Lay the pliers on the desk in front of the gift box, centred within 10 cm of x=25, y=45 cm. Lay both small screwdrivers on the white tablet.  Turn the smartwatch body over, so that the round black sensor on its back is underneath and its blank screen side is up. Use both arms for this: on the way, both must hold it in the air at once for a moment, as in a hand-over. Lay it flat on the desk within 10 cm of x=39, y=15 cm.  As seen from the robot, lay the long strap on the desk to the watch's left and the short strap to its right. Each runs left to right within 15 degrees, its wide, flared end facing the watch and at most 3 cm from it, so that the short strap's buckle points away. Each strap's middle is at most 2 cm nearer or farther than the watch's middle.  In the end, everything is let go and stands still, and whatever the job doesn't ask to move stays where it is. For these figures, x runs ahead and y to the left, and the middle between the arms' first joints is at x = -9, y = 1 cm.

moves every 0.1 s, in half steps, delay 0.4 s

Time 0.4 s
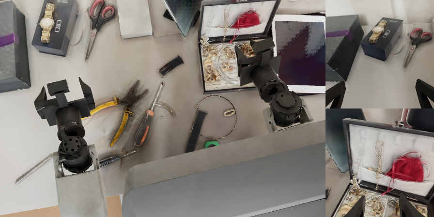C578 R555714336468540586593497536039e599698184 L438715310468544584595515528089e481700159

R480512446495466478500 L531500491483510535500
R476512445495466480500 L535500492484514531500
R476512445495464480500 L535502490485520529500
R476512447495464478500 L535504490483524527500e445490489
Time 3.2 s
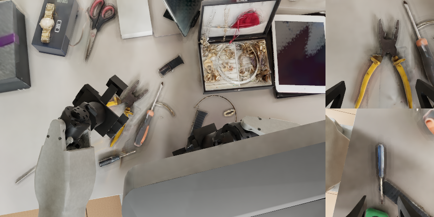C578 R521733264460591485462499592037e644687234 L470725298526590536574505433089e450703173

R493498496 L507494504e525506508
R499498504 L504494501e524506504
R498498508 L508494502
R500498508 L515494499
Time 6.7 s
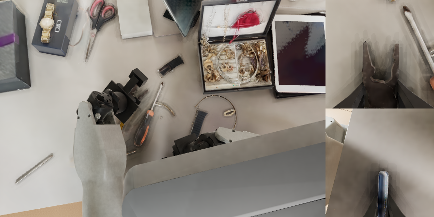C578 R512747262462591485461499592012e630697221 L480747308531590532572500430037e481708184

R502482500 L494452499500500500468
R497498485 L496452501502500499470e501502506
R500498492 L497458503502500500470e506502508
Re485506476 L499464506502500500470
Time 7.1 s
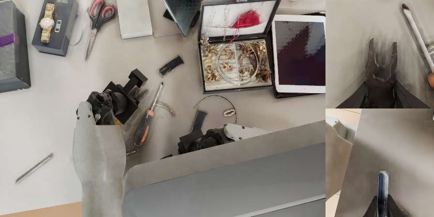C578 R516737265462592486461499592012e632695222 L480746307530590530572500431032e480708184

Re482506471 L502474507
R497498495 L502474509
R499500496 L500472508
R503500503 L498468508
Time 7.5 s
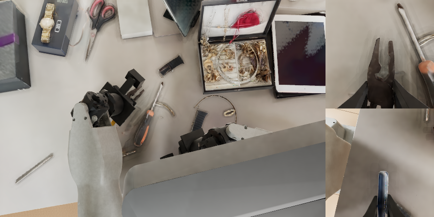C578 R516736264462591486462499592012e631696220 L478741305529591529572499431030e479708183

R501500502e487504478 L498468508
R501500504e483506475 L498470508e506502510
L498478508e508502508
R498500493 L502482509
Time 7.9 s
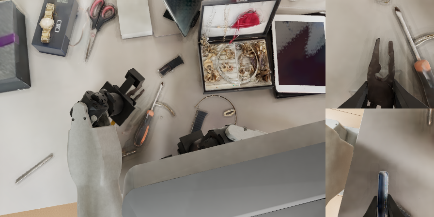C578 R515736263462591485462499592012e629697216 L479738305531591529572498431030e479708184

L504484509
L504484509
L504484509
L502486509
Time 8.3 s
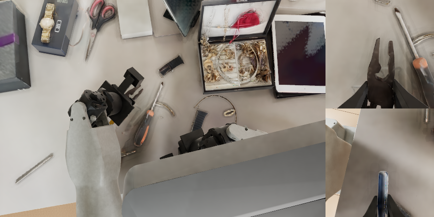C578 R515736264462591486462499593012e627697214 L478736305529591529572498431030e479708184

L502488509
L501494504
hold
hold
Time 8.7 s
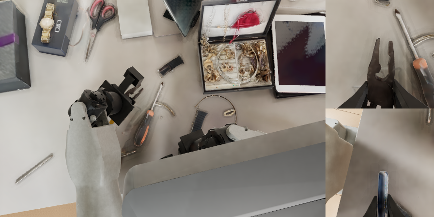C578 R515736263462591485461499592012e627697214 L478736305529591529572499431030e479708184

hold
R514498510 L489492495502502500490
R528498519500504498490 L474486490
R544496529500506498490 L457476483503504503490
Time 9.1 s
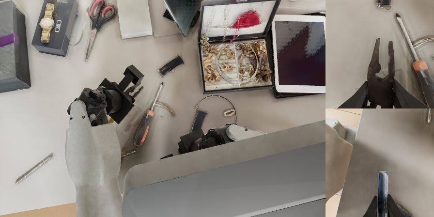C578 R515736263462591485462499592012e628697214 L478735306530591530572499431030e479708185

R554496532500506498490 L445474479503506505490
R558496534500506498490 L440474475501508504490
R558496534500506498490 L440476477501506504490
R556496534500506498490e529480491 L440482477501506504490
R556498534500506498490e529480491 L438488477501506502490e430490475
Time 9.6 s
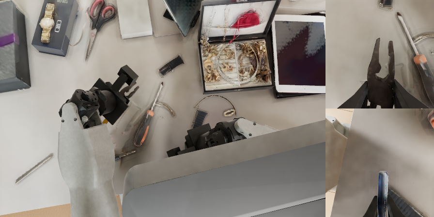C578 R522735269462592487465499594012e631695214 L472730304531590531571501429030e475708184

R555498530500506500490 L439500473501506502490e422486467
R555498530500506500490 L431508471501506504490
R559500535500506500490 L428520472499504506490
R556500534500506500490 L438526475500504502490e438480467
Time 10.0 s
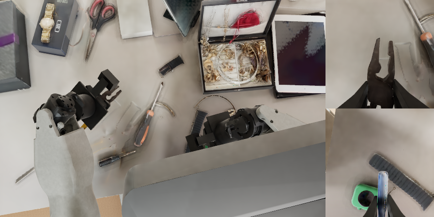C578 R534734278462592490470498595012e637691214 L462725301532589531568502426030e466707182

R556502534 L443526474e431476463
R556502534498504500490 L436524468498506500490
R557502536500506500490 L421520471
R557502536500506500490 L430516475500502502490e439474473
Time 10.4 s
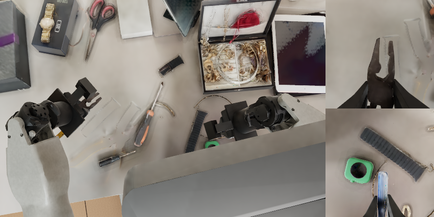C578 R544733285461592491474498596012e642687213 L449727296531589532566504425030e455705177

R554502532498504500490 L443508474498504500490e429468470
R556502534500504500490 L431508469496506501490
R557498536500504502490 L421504471
R558498533500504502490e527478509 L431504471498502501490e443468474
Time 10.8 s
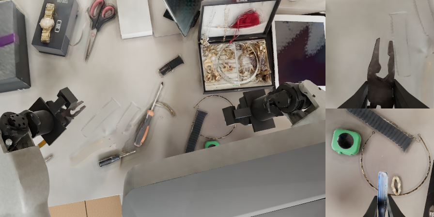C578 R555733293460592493477497597012e646684213 L437729292533589532565504424030e446701171

R556498534500504500490e526478510 L443502474e437462472
R558496534500504498490 L431504471498504501490
R557494536500504500490 L423514471495502503490
R556494534500504502490 L437522472e457470483
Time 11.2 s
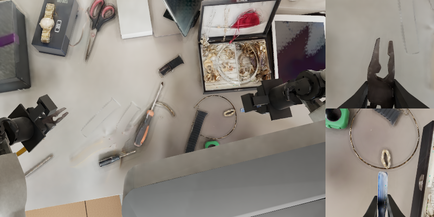C578 R565732299459591494480497598012e649682213 L426730288534589530563503422030e437697168

R556494534 L454540479496502501490e461472484
R556494534500504500490 L461550484495504503490
R556494534 L476562490
R558494534 L490564498
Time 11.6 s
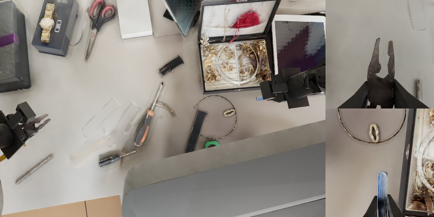C578 R577731307459591496483496598012e653678215 L414732283536589529562501421030e428692164

R558502534500502500490 L499550504
R553506537500504498490 L499536504
R531506524 L493518502
R516514518 L495510503e492496500
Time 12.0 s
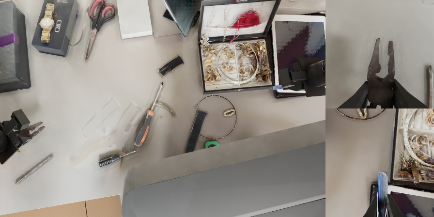C578 R587729313458591497485496599012e655676217 L409741280534590525560500420030e425689163

R509524514 L496508501e492494498
R509530514502502500490 L494506501
R506520510 L494508499
R501516506e502498507 L494508499500500500525
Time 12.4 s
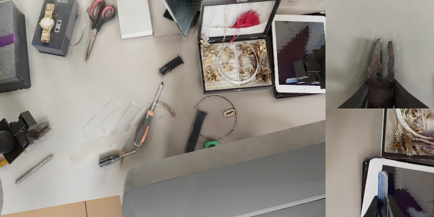C578 R596731318460591497487497599012e657675218 L410747281535590526560499420030e427691164

R495516505e502498507 L494506499500500500525
R495516503 L496506499500500500523
R499512506 L495506497500500502505
R496508507 L495506497
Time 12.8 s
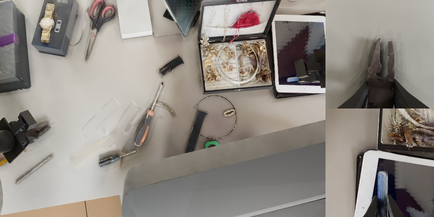C578 R598736320460591498487496599012e656676219 L410747281535590526560500420031e426691165

R495508505 L495504495
R497508505 L497504497
R497506505502500500521
R497504503502500500521
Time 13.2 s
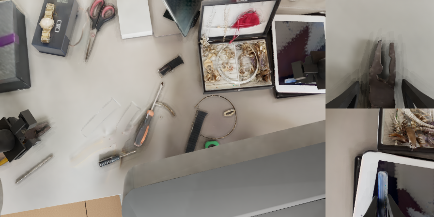C578 R598739320459591498487496599012e656676220 L410747282535590527560501420053e426691165

R497502503500500500518
hold
R499500504
R499498504
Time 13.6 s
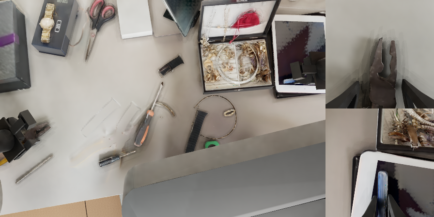C578 R597740320459591499487496599029e656676220 L409747282535590527560501420053e426691165

R499498504
hold
hold
hold
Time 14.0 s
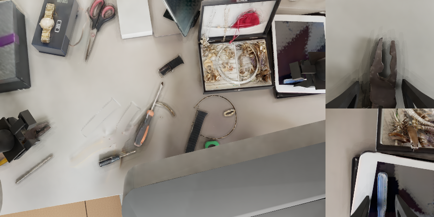C578 R597741321459591498487496599031e656676220 L409747282535590527560501420053e426691165

hold
R502476500 L499472498
R506452499 L497444495
R510428494510498509500 L513428489500504498487
R512420486519496517500 L531428481500508498486
R505452454519498523500 L554460472499510498492
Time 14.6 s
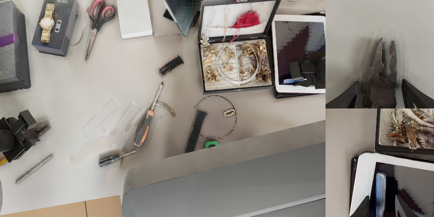C578 R597740321459591498487496599031e656676220 L409747282535590527560501420053e425690164

R494486431516500527500 L567488469499510498500e499478461
R483510418514504528500 L570504467499508496500e503480462
R480516421512506528500 L566510466499508498500
R484506428512506526500 L561510469499506498500
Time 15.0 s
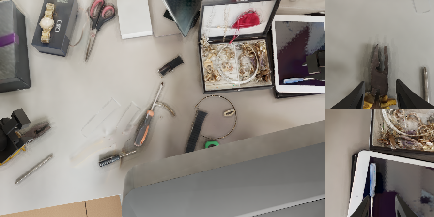C578 R600725322453588507486485598031e657673214 L412734280535590527557502418039e423688162

R492494432515506522500e423514391 L562510474500506498500
R501492443513504513500e420518407 L566508473500508498500
R503490451514504510500e419518419 L569510471499508498500
R502494467509504506500e433520447 L567504471499508498500
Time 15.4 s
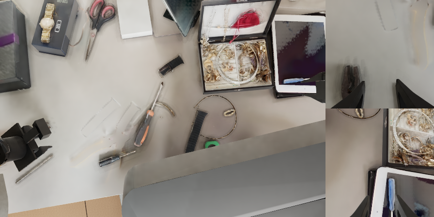C578 R596725308436574519493470595031e648675192 L426735274539589524551501414039e425685154

R503502480 L564498474500508498500
L564496472500508498500
R501496504e465526502 L562498474501506496500
R501498504e452534501 L541500483
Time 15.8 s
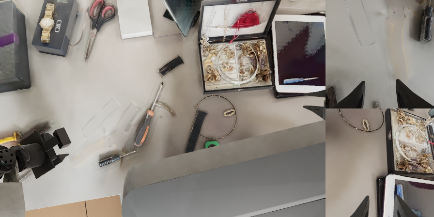C578 R596722299431567526497461592031e638677179 L438736269541589521545500411039e428684150

R499498506 L532500485500502498500e503492488
R496500499 L532500487500504500500e498492489
R503500497e465522502 L531498483
R503500497e452530503 L526500486498502500500
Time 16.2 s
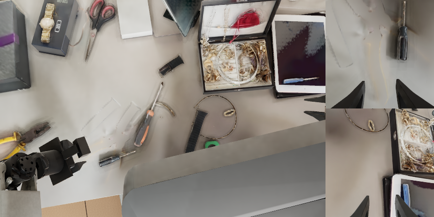C578 R597723299432568526497462592031e633679176 L450736265544588520540500408039e430683146

R498500501 L517500490
R496500501 L512500495
Re468520507 L514500495500502500500
Re460524505 L516500492
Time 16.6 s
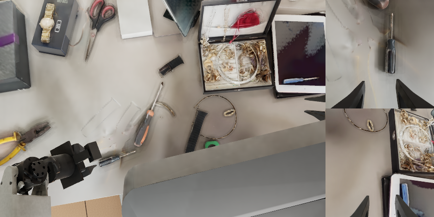C578 R597723299432568526497462593031e628682176 L455736263545587519538500408039e432682144

R497498503 L514500491
R496502499 L514500491
L514500495
Re481512504 L507500496
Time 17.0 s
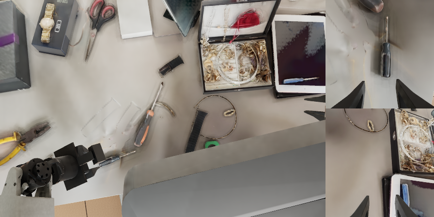C578 R597723299431568526497462592031e624685177 L457736262545587518537500407039e432682144

Re481510502
hold
hold
hold
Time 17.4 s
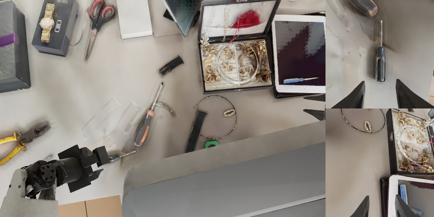C578 R596723299431568525497462592031e620687177 L460736261545587518536500407039e432681143

hold
hold
hold
hold
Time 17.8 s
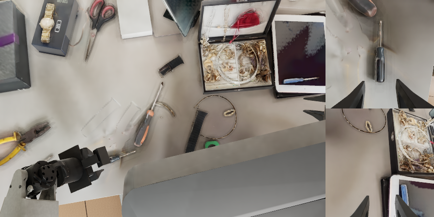C578 R596723299431568526498462592031e618688177 L460736261545588518537500407039e433681143

hold
L507510504
L513522505
L519538507
L514548510
L509542513
L508532510
L504520509
L502514507
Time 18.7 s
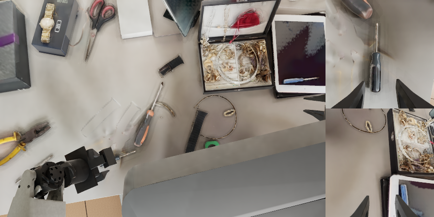C578 R596723299431568526497462592031e618688177 L463741260545588518537500407039e435682143

L501506506500502498461
L499502506500502498461
L499500504500500500475
L500500502500500500482
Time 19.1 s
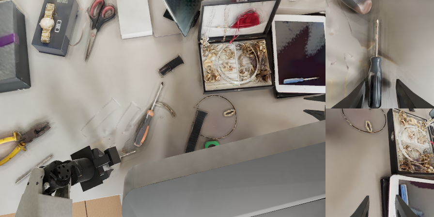C578 R596723299431568526497462592031e618688177 L465747261545588518538499407039e437684144

L502500500500500500482
L502500500500502500482
L494476499
L486452497
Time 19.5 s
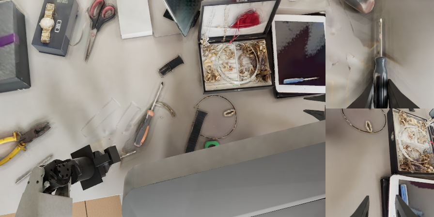C578 R596723299431568526497462592031e618688177 L465747262545588518537500407018e436684145

L481440493
L479438493
L491468487
L500490492
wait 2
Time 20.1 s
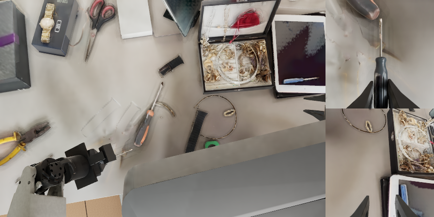C578 R596723299431568526497462592031e618688177 L462739263545587519537501407018e435684144

hold
hold
hold
hold
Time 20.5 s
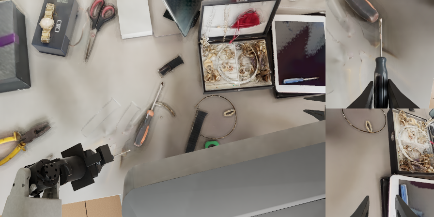C578 R596723299431568526497462592031e618688177 L462735262545587519537501407018e433682144

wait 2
L512496509497506497490
L524494518491510496490
L539488534485516494490
L539480553486520497490
L542478557484522496490e441532617
L548478557483522496490e436526629
L552478556480522497490e436520639
L555476561480524497490e441520650
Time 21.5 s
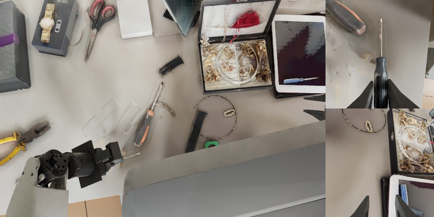C578 R596723299431568526497462592031e618688177 L469736262550587506529490405018e430685151

L562474566480526497490e449518660
L566472569478526497490e457516671
L571470573478528497490e465514679
L576470576478528499490e471510688
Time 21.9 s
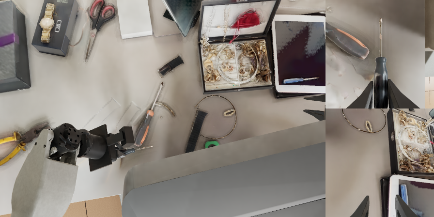C578 R596723299431568526497462592031e618688177 L477733268552585492518480404018e422690167

L582468579478528499490e480506695
L587468583478528499490e489502699
L593466584480528499490e498498703
L596466587480528499490e506494705
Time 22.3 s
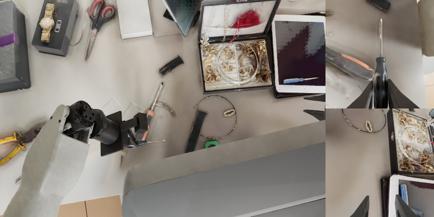C578 R596723299431568526497462592031e618688177 L486731275553582479507471405018e418692186

L604464589482528500490e516490706
L606464589484528500490e524486705
L606464591485526501490e530480701
L608466590487524501490e537476694
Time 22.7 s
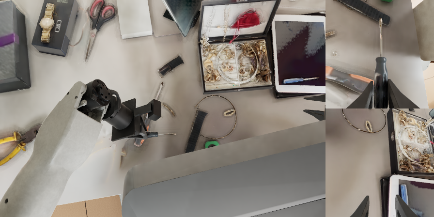C578 R596723299431568526497462592031e618688177 L492730280551580469500464407018e416693200

L608466590491522502490e543472687
L608468588493522502490e548468678
L607470584496518501490e553466665
L604470581498516501490e554466651
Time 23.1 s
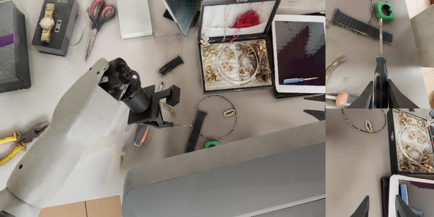C578 R596723299431568526497462592031e618688177 L503728287549577459491458410018e418692218

L601474576502514500490e556466633
L594476570506510499490e554468616
L586478560508506500490e552472593
L573482548508504500490
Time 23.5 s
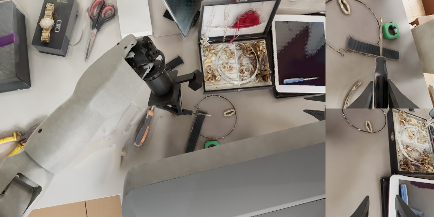C578 R596723299431568526497462592031e618688177 L516726295545575451483453413018e423690238

L565488538509504498490
L566496532509502498490e537480552
L570498527509502498490e533476551
L567492529509502498490
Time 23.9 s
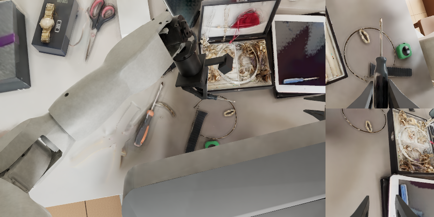C578 R596723299431568526497462592031e618688177 L532724306541576450479455413018e432685256

L566484543515498496490
L570492533515498496490
L571498523515498496490e543496525
L573500522517498496490e544496521
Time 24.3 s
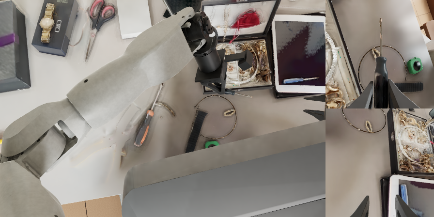C578 R596723299431568526497462592031e618688177 L544725310541578453477458412018e439683264

L570498517515498496490
L570494527520496495490
L573498522520494495490
L572502517520494495490
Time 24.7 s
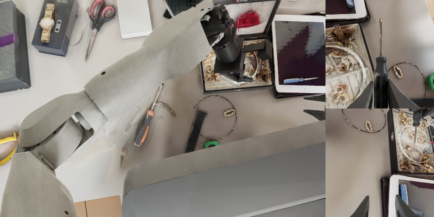C578 R596723299431568526497462592031e618688177 L556725316544582463479469407018e448683268

L573506513522492493490
L573506513523492491490
L573510512523492489490
L573510513525492490490
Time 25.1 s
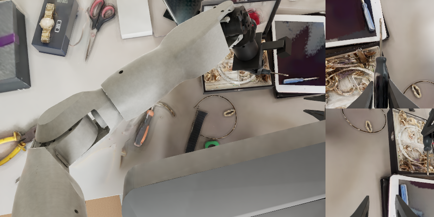C578 R596723299431568526497462592031e618688177 L568725323548585477482484403018e456684269

L570514515529490489490
L567516512528490488490e550534454
L545512501514494491490e538524464
L536518496510496492490
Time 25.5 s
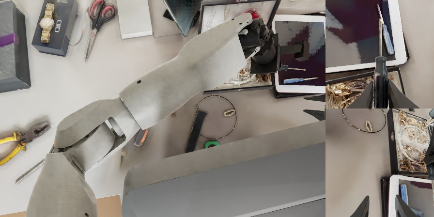C578 R596723299431568526497462592031e618688177 L581728326553585495489501401018e464688266

L530522503512496493490
L526522510514494495490
L524514504509498496490
L521512499
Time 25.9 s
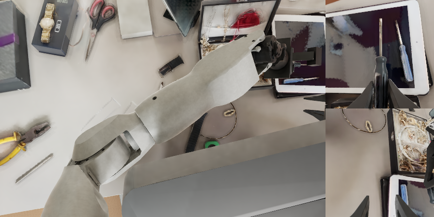C578 R596723299431568526497462592031e618688177 L591732329557581512496517402018e472694258

L514510501
L512510503
L512508503
L512504501
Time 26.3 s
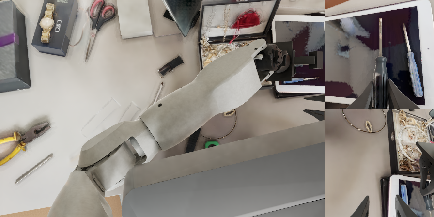C578 R596723299431568526497462592031e618688177 L594736331559579519500524403018e475696255

L512502501
L512504501
L512502501502500499521
L510500500502502499521
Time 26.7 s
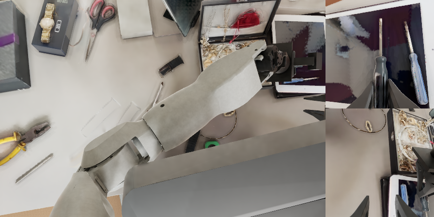C578 R596723299431568526497462592031e618688177 L595739331559579520500524403018e476696255

L509498498500502498518e500496508
L506496499
L503500497
hold
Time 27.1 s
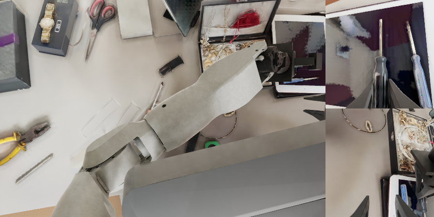C578 R596723299431568526497462592031e618688177 L595740332559578520500525403027e477696255

hold
L493474496
L485450494
L474434488501512502526
